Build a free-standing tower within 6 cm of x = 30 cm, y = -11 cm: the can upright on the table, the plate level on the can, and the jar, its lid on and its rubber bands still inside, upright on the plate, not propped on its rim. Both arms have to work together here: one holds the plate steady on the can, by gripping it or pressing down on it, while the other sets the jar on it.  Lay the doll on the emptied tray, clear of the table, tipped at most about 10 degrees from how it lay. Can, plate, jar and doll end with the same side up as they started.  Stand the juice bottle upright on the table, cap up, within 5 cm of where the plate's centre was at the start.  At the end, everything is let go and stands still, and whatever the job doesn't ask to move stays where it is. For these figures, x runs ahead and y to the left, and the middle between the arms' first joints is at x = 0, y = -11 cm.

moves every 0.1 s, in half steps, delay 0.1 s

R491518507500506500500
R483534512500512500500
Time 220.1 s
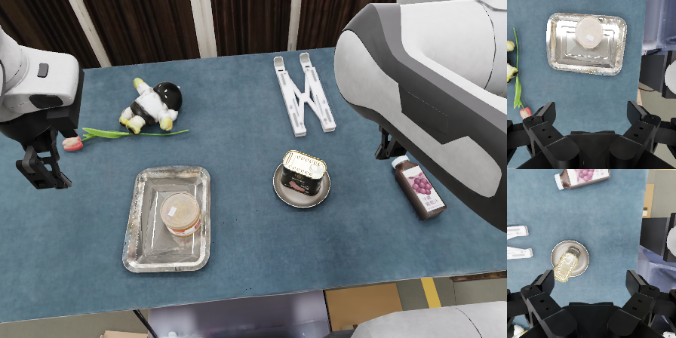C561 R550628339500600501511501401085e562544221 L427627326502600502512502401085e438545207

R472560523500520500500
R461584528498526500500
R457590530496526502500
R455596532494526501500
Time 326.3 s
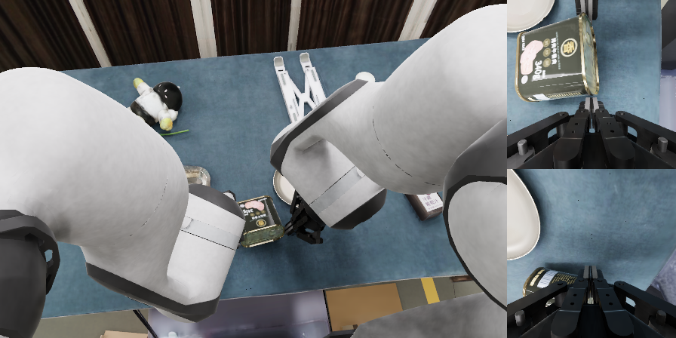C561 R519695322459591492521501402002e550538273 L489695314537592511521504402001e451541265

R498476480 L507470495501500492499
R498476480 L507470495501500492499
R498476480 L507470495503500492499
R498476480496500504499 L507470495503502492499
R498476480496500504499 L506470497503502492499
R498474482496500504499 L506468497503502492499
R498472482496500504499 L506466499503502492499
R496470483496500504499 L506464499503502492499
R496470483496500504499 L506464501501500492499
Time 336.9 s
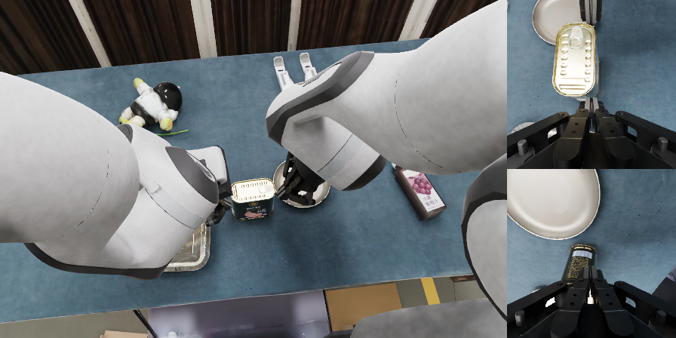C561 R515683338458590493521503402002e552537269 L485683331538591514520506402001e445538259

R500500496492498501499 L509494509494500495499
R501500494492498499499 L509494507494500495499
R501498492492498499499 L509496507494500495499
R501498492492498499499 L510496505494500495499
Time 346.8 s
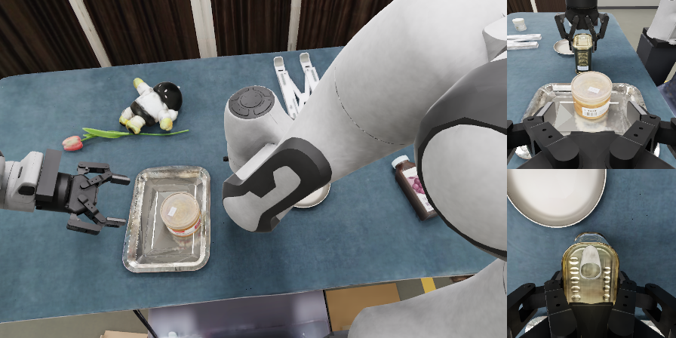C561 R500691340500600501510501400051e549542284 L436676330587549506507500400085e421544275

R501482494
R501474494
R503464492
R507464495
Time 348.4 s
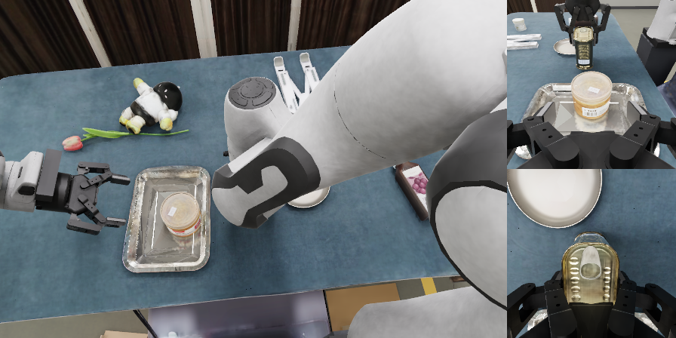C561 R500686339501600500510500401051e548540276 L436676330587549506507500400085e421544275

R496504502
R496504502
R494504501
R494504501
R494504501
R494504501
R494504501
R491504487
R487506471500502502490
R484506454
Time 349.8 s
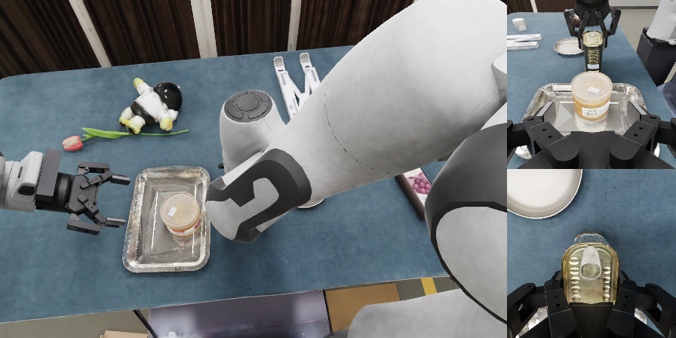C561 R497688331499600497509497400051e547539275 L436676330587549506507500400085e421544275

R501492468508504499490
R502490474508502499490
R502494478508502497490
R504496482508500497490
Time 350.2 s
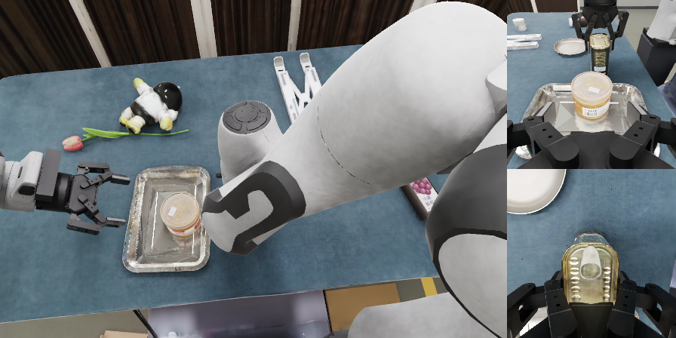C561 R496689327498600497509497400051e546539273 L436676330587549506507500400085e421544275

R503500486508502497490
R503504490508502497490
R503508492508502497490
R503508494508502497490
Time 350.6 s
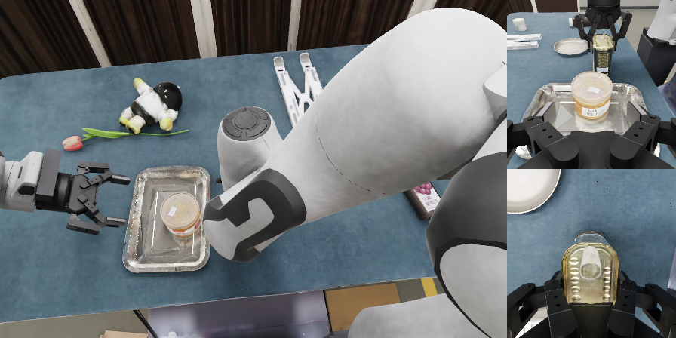C561 R496689326499600497509497400051e546539273 L436676330587549506507500400085e421544275

R501506494506502499490
R500504496
R498504496
R498504498
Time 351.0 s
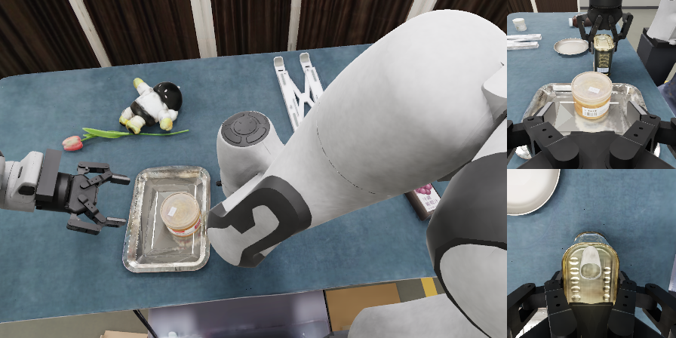C561 R497690326499600499509499400051e546539273 L436676330587549506507500400085e421544275

R498504496
R498504496
R498502496
hold
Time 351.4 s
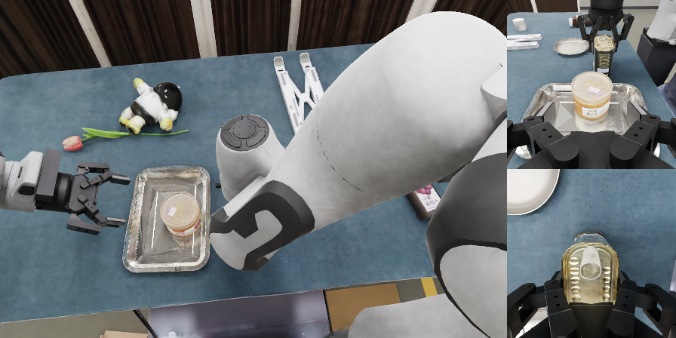C561 R496690325500600500508500400051e546539273 L436676330587549506507500400085e421544275

hold
hold
hold
hold
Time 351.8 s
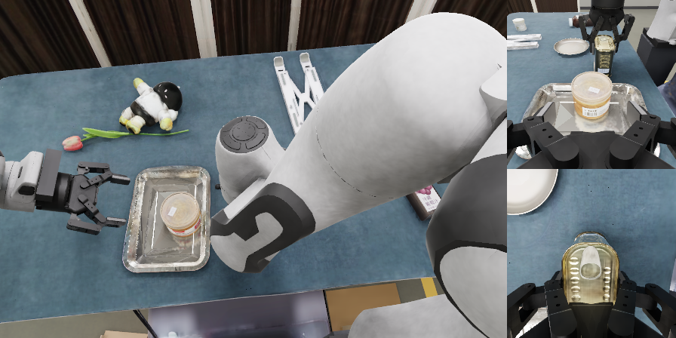C561 R496690325500600500508501400051e546539273 L436676330587549506507500400085e421544275

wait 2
R500502500
R500504500
R500506500
R500508500
R498508500498502502534
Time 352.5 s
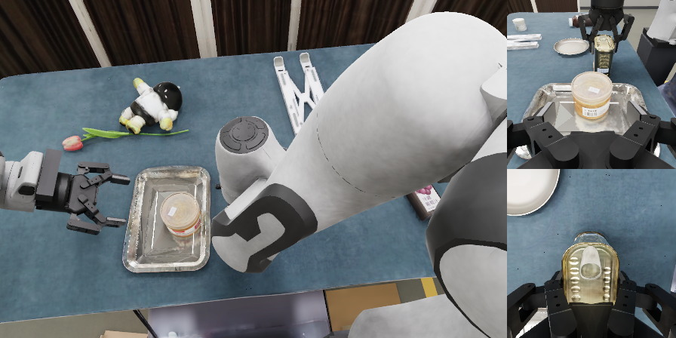C561 R497690326500600501508501400051e546539273 L436676330587549506507500400085e421544275

R498508498498502502534
R496506498498500502534
R498506496498500500526
R499484494496500500512
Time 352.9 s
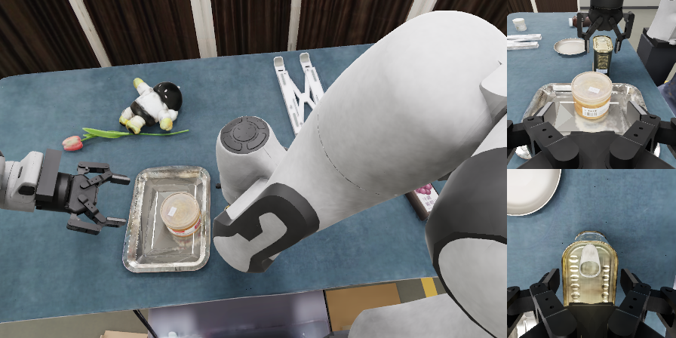C561 R496690326499600502508502400079e546539273 L436676330587549506507500400085e421544275

R499464494
R510436501496504502500
R523410508496504500500
R527416511
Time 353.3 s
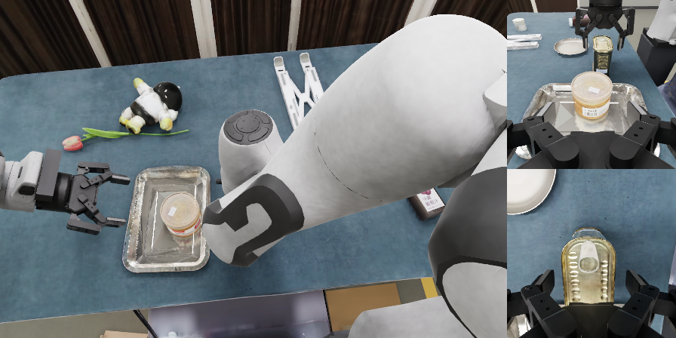C561 R496688326497600498505498400085e545539270 L436676330587549506507500400085e421544275

R539426516496514502500
R547444517489526509500
R560462520483536514500
R566474526478540518500
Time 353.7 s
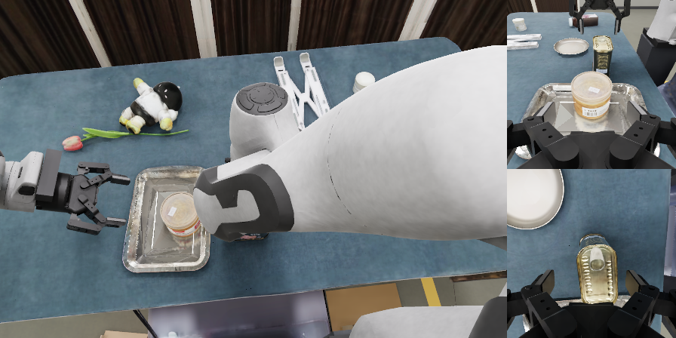C561 R501679330495600496495496400085e546537258 L436676330587549506507500400085e421544275

R566480528476542520500
R563484530476542520500
R559486532476544522460
R555490533476544524460
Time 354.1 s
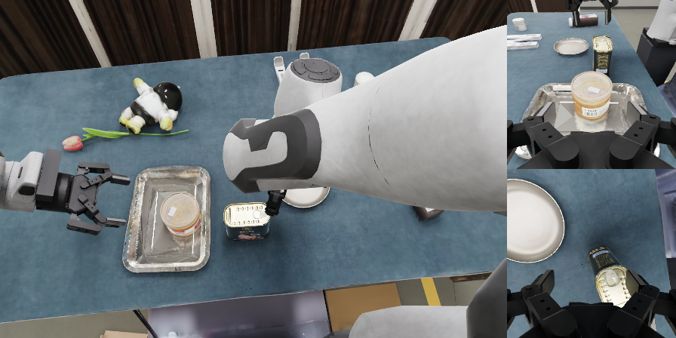C561 R513677335487598489472485405084e549537259 L436676330587549506507500400085e421544275

R551498535475544526460
R549504537475542528460
R548512541475542528473
R546516543475542528483
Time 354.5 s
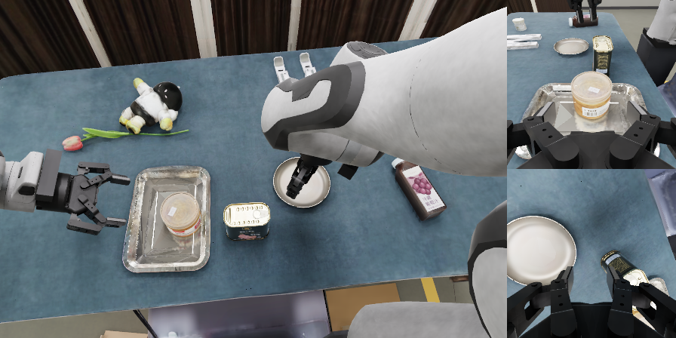C561 R525677340474595483449472419027e553537265 L436676330587549506507500400085e421544275

R546518547475544530500
R544518546475544530500
R544518548477546530500
R541518550477546530500
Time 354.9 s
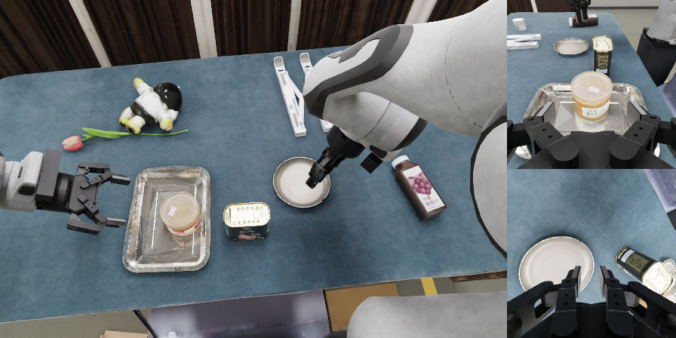C561 R534680345463591481436460434024e557538273 L436676330587549506507500400085e421544275

R539520550477548530500
R539520552477548530500
R535524552477548528500 L506510499
R527524549481544528500 L510518499
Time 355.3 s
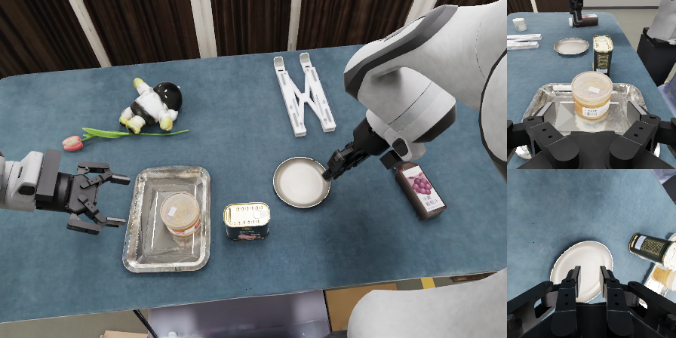C561 R545684351449584483426446459024e564542284 L436676330587549507508500400085e421544276

R514518542486536525500 L512522499
R505514537488530523500 L516530498
R499508534490526521500 L516534498
R495504532492522519500 L516534500
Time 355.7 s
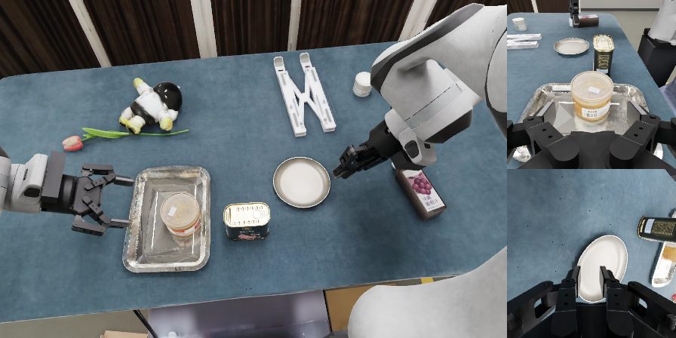C561 R550689354441579485424439476024e569545292 L438678330587548507508499400085e421545278

R495500532494520518500 L514532499
R491496527496516516500 L512524499
R489494527498514516500 L510522501
R490494525498512516500 L508520501
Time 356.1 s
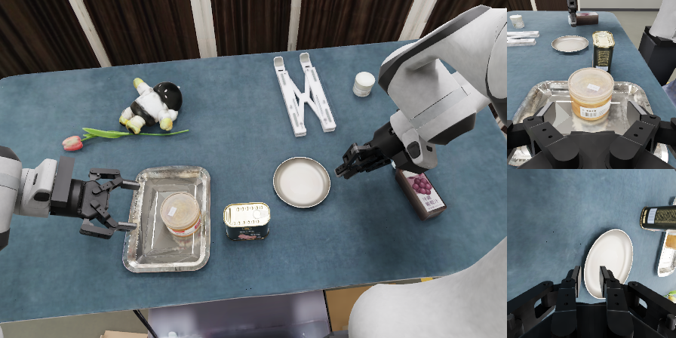C561 R552692355439578487424437483024e571547295 L440682330587548506508499400085e421546281

R490494525498512516500 L510522501
R490494525500512516500 L510522501
R488492523500510516500 L508518501
R486490521503508514500 L504512500
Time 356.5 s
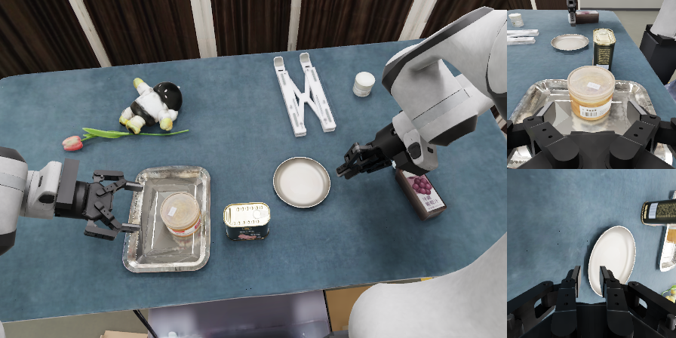C561 R553693356437577488424436487024e572548296 L441684330587548507508499400085e422547283

R484486521503506514500 L502508502
R484484521505504515500 L500506502
R482482520505504513500 L500504502
R484482521505504513500
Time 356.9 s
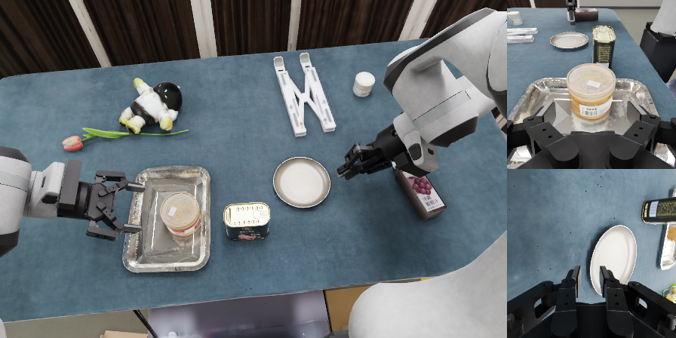C561 R553693356436576488425435489024e573549297 L441685330587549506507500400085e422548284

R486486517505502511500
R491492511503500508500
R493498505504498504500
R496502502
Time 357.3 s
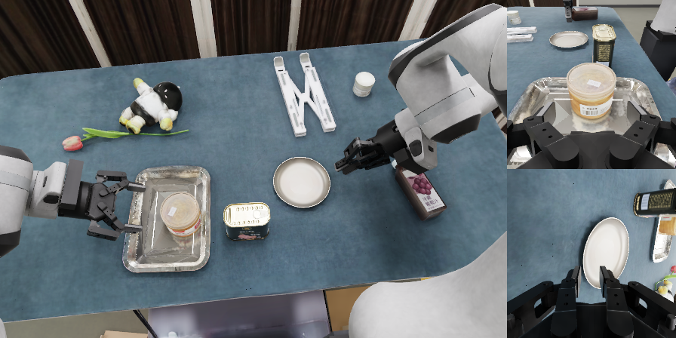C561 R552691359432573491428432490024e573549297 L441685330587549506507500400085e422548284

R496502500
hold
hold
hold
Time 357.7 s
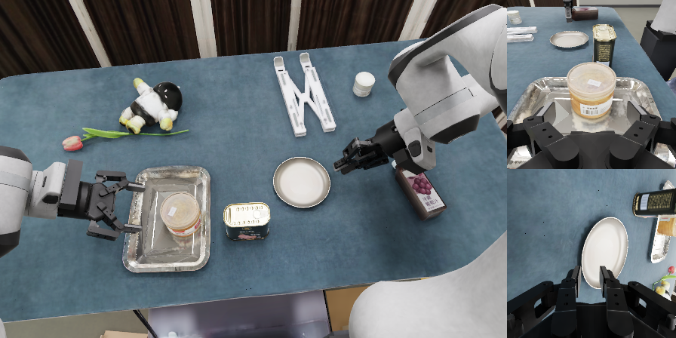C561 R551691359432572490429431489024e573549298 L441685330587549506507500400085e422548284

hold
hold
hold
L516510498
L528522499
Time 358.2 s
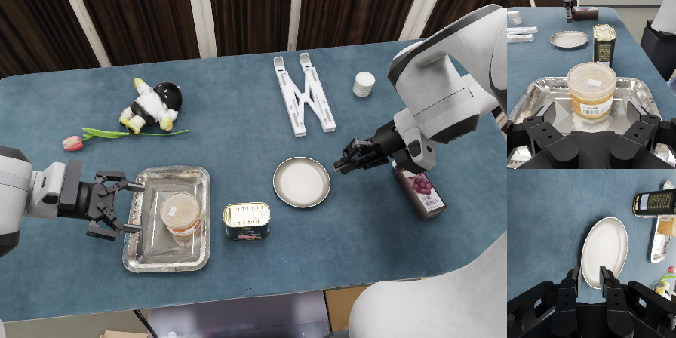C561 R551691359432572490429431489024e573549298 L441685331587549507507500400085e422548284

R498508500 L542534498
R496514500 L549544493
R492522499 L553548491
R488528497 L553546491
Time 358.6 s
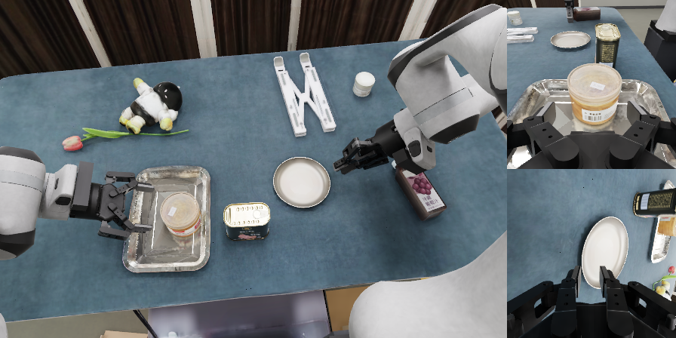C561 R551692359432573491428431489024e574550298 L447690331587548508508501400085e422550287

R486534497 L547538492
R486534497 L541528492
R484534496 L535520495
R482530498 L532516497
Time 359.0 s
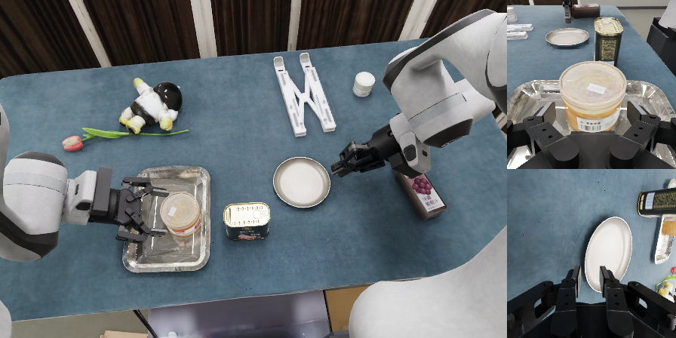C561 R550695358432572491428431489024e574551300 L453694331587548507508500400085e424552291

R486522499 L522510496
R486518501 L523510494
R486514501 L521510494
R486512501 L523510494
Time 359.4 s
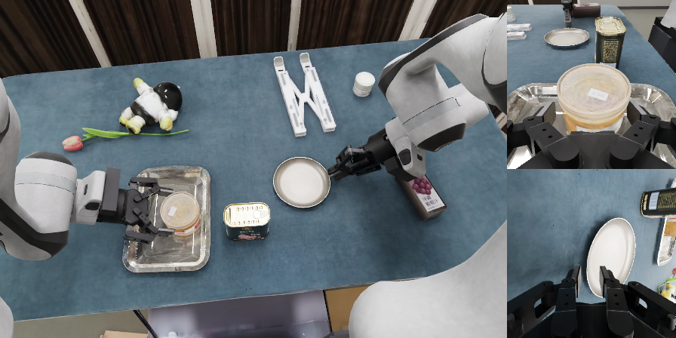C561 R548698358431572491429431489024e574552302 L456695332587548507508500400085e425553292

R484512500 L525512492
R482512498 L525512492
R482512498 L525512492
R484510496 L519510492
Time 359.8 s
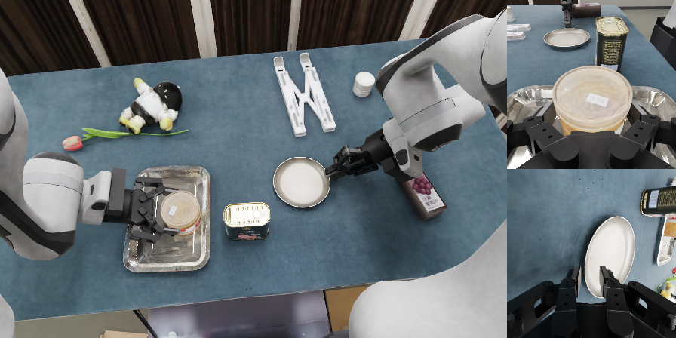C561 R547698358431572491429431489024e574552302 L459696332587548507508500400085e426553293

R488510497 L513508491
R492510495 L507506491
R494508495 L505504492
R494508495 L503504492
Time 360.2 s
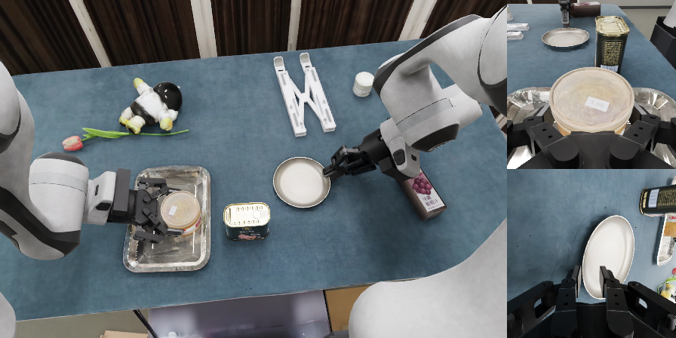C561 R546698358431572491429431489024e574553302 L461696332587548507508500400085e426554293

R494508495 L503502494
R494508495
R497506494 L496498498
R501504494 L496498500
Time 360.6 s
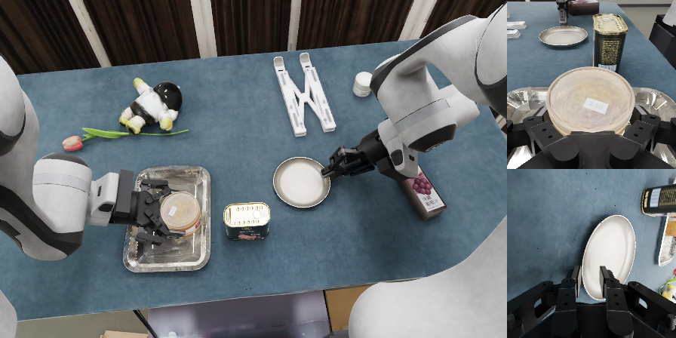C561 R545699358432573491428431489024e573553303 L462697331587549506507500400085e427554293

R504500496 L498496500
R506498499
R506498501 L500496500
L500496500
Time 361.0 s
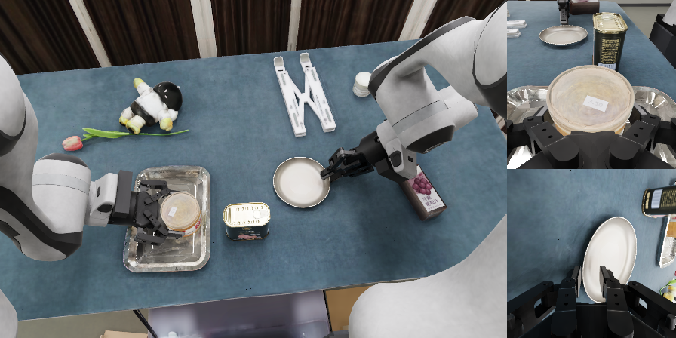C561 R545700358432573491428432489024e573553303 L461697331587549506507500400085e427553293

L500496500
L500496500
R498496500 L500496500
L500496500
L500496500
L500496500
L500496500
L500496500
L500496500
R498496500 L500496500
R496496500 L500496500
R496496500 L500496500
R496496500 L500496500
R496496500
R496496500
R496496500500500502476 L500498500500500500460
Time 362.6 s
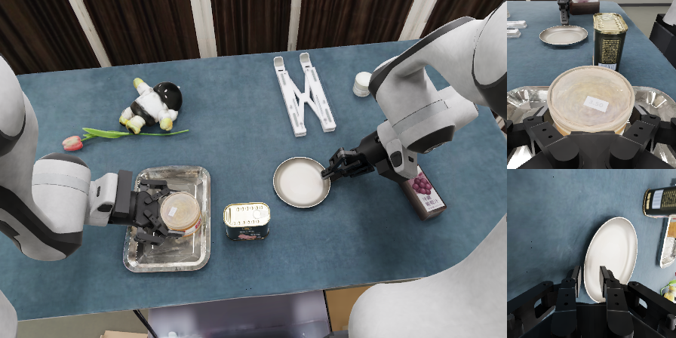C561 R545700358432573491428432489024e573553303 L461697331587549506507500400085e427553293

R496496500500500500476 L500498498500500500460
R498498500500500500478 L500498498500500500460
R498498500500500500494 L500500498500500500460
L500500500500500500460
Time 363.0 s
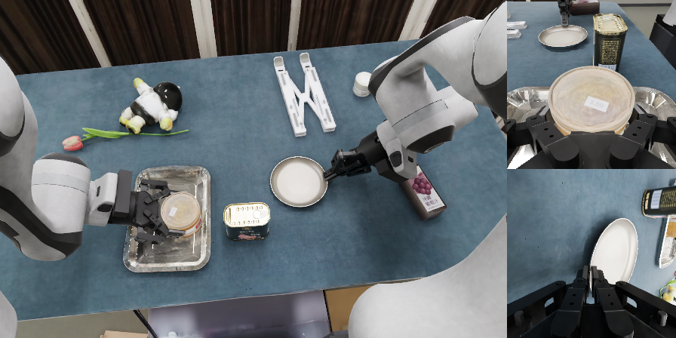C561 R545700358432573490428431489004e573553303 L461697331587549507507500400081e427553293

L500500500500500500460
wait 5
R500480500 L500478500
R498460498500500502497 L500456500500504500490
R495434493 L500416500500506500490
R491414485498500504497 L498380500498508500490
